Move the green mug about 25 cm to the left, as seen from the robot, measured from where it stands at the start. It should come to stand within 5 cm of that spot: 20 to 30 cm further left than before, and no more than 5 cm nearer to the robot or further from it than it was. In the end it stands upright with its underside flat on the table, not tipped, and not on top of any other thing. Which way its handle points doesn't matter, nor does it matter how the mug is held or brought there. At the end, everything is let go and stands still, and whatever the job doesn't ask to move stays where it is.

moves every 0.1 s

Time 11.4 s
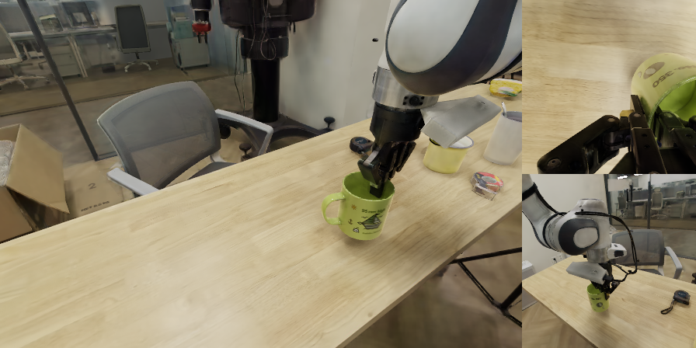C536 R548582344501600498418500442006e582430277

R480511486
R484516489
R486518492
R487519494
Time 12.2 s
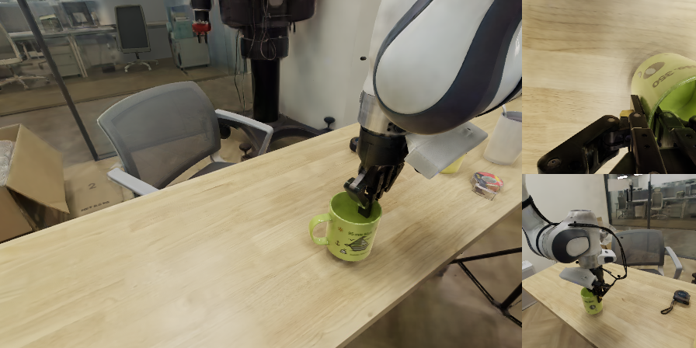C536 R543588338501600498418500443006e578432278

R494514504
R493514504
R493512504
R492509505
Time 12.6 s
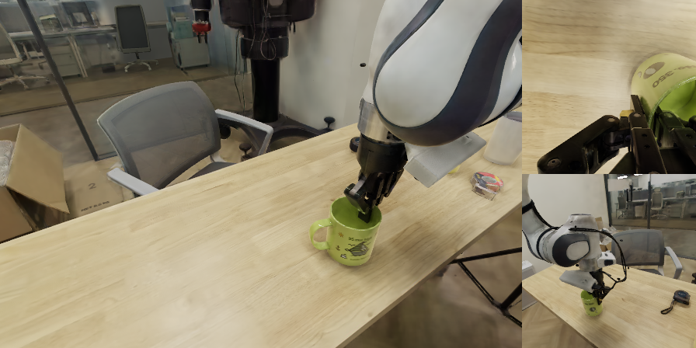C536 R543591337501600499418500442006e577433279

R492507506
R492505506
R492504506
R492504506
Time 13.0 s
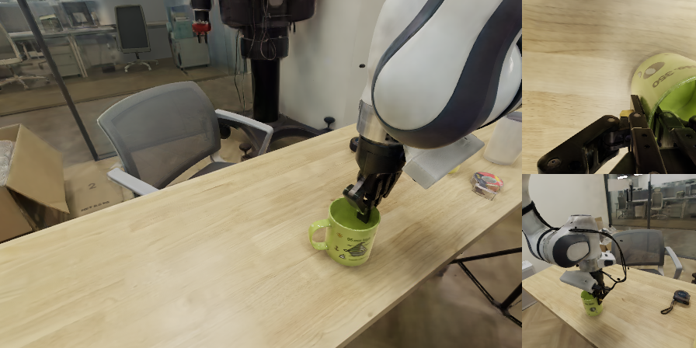C536 R543591338501600499418500443006e576434280

R494504505
R496504503
R499503502
R501502501
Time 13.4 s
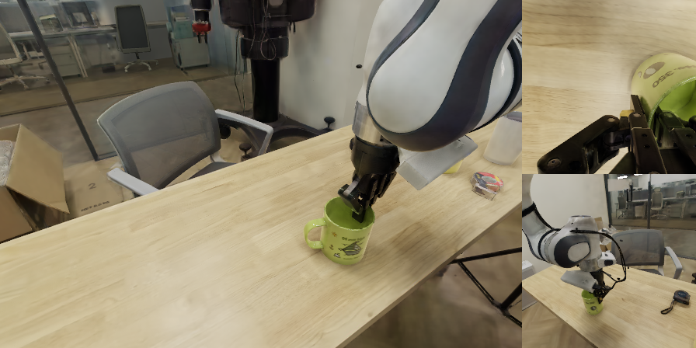C536 R541592339500600500418500443006e576435280

R501502500
R501502500
R501502500
hold
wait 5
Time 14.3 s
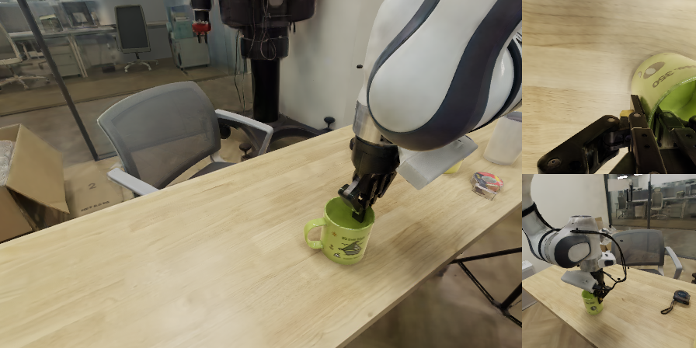C536 R541592339500600500418500443006e576435281

R501502500500500499540
R501502500500500499540
R501501500500500499538
R501499500500500499530
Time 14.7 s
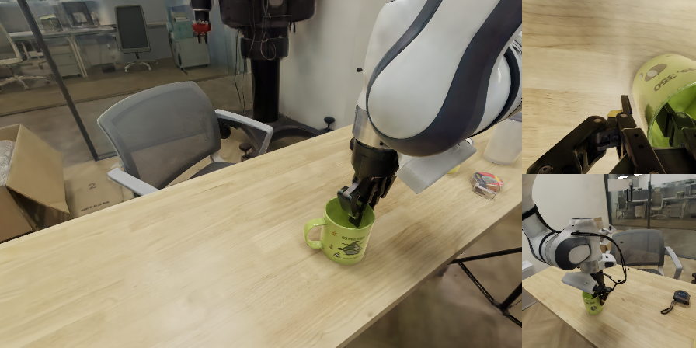C536 R541593339500600500418500443029e576436281

R500496500500500500521
R500495500500500500513
R500495499500500500505
R500495498
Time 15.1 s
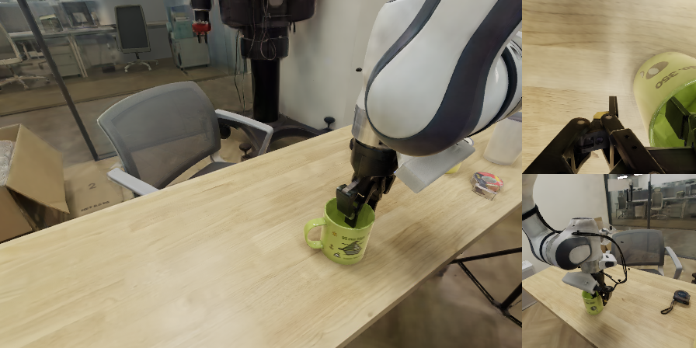C536 R541593339500600500418500443046e576436281

R501496498
R501496498
R501496497
R501497497
R501498496
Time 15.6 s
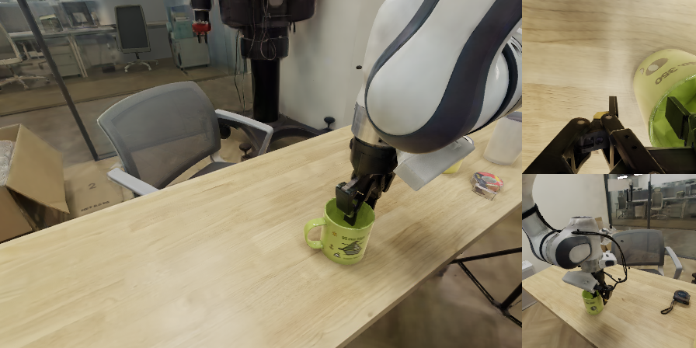C536 R541593340499600501418500443046e576435281

R502499496
R502483496
R502467496
R501445498
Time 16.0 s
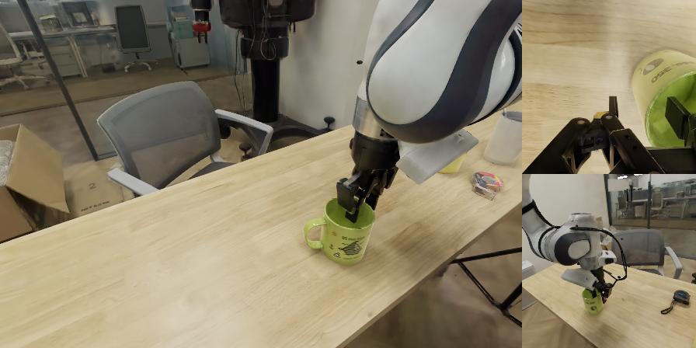C536 R541588339500600500418500443046e578433278

R501430498
R502421497
R503418496
R504442495
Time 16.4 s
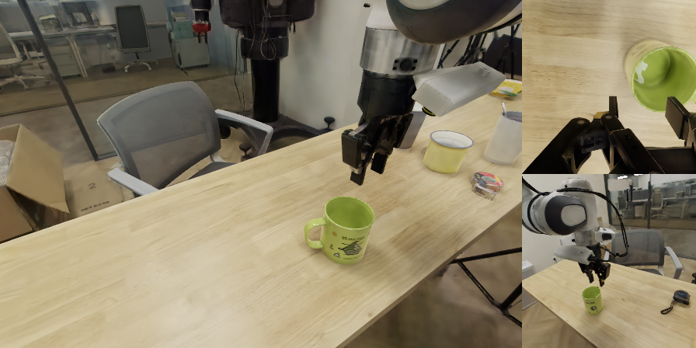C536 R540566340499600499418499443046e586423267

R504468495
R504490496
R504503497
R502506500
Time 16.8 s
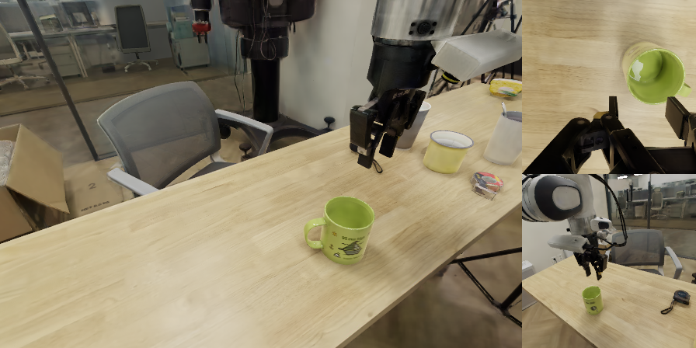C536 R541560338499600499418499443046e590419262

R501505502
R499504504
R499503504
R498503504
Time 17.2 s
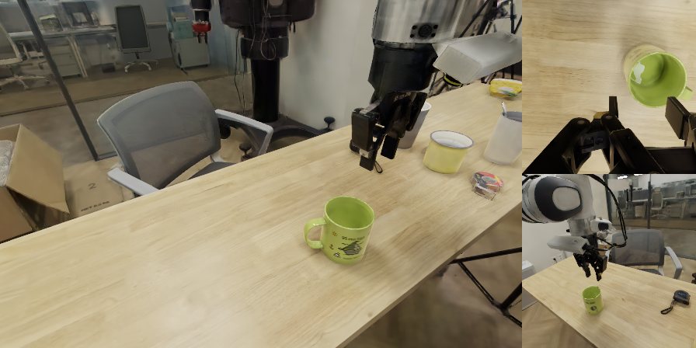C536 R542561338500600499418500443046e590419262

R498502504
R498502504
R498501504
R498500503
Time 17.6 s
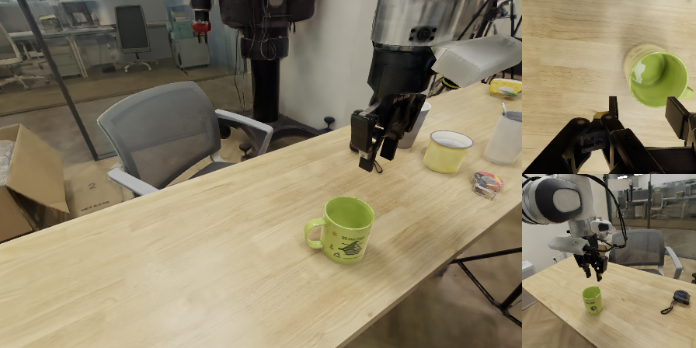C536 R542561338500600500418500443046e590420262

R498500503
R499499502
hold
hold
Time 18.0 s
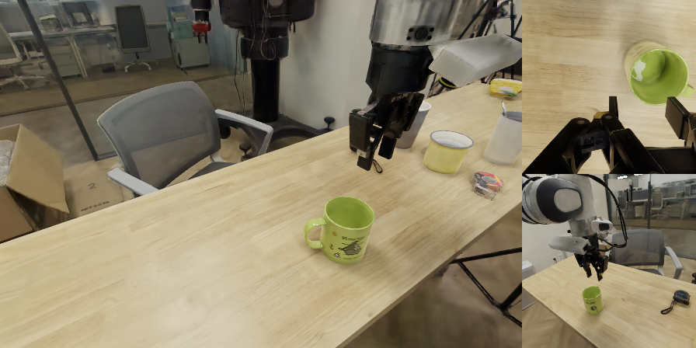C536 R541561339500600500418500443046e589420262

hold
hold
hold
hold
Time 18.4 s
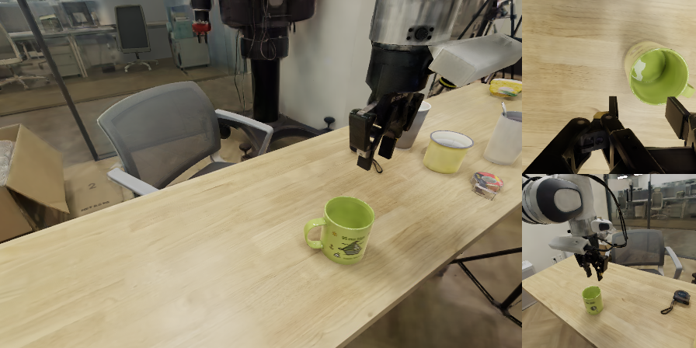C536 R541561339500600500418500443046e589420262

hold
hold
hold
hold
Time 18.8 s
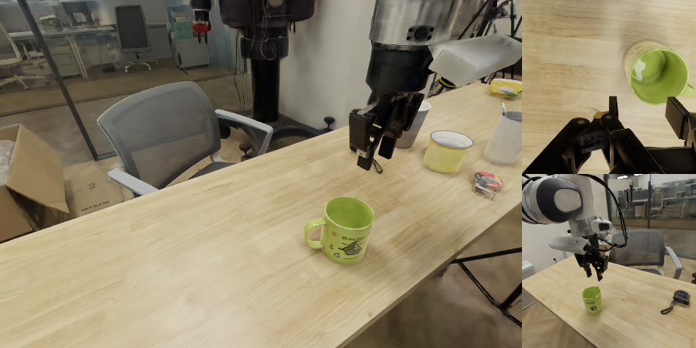C536 R541561339500600500418500443046e589420262

hold
hold
hold
hold
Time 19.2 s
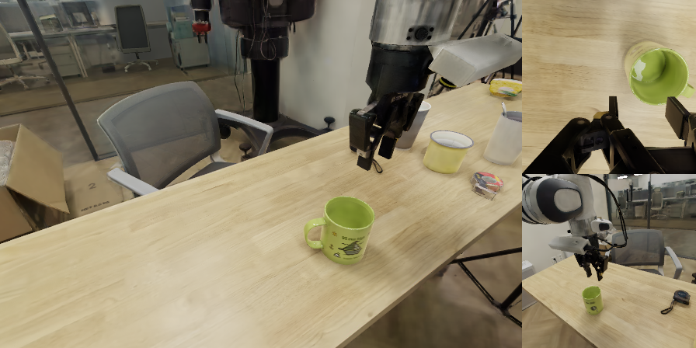C536 R541561339500600500418500443046e589420262

done
